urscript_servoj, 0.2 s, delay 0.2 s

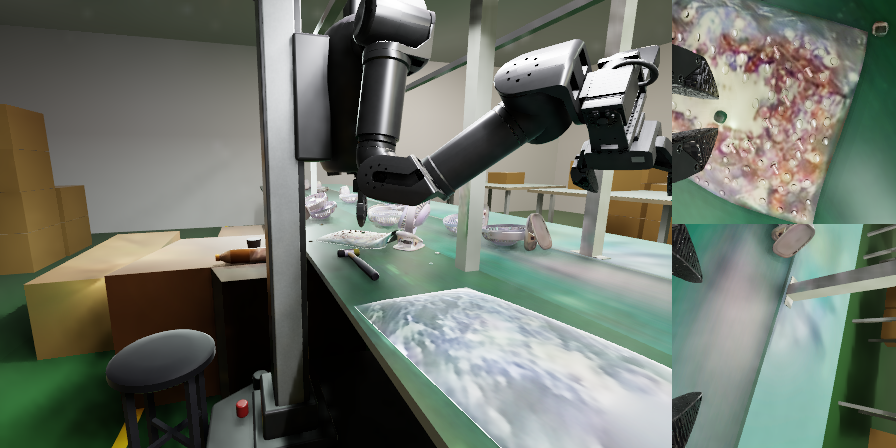R joints 4 -6 -46 -130 32 46 93, 378 -437 210, 75 32 -58, 39 -92 0, 92. L joints 116 95 73 -145 -67 -44 -57, 117 253 55, -1 -1 -100, 50 87 -1, 25. Camera -282 -860 264, 26 95 -18, 96 -26 -1
servoj([0.0674, -0.1111, -0.8072, -2.2621, 0.5508, 0.8088, 1.6151]) # right
rq_move(0) # right
servoj([2.0324, 1.6596, 1.2825, -2.5255, -1.1761, -0.7660, -0.9992]) # left
rq_move(186) # left

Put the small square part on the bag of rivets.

servoj([2.0029, 1.6278, 1.3076, -2.5612, -1.1296, -0.7915, -1.0233]) # left
rq_move(171) # left
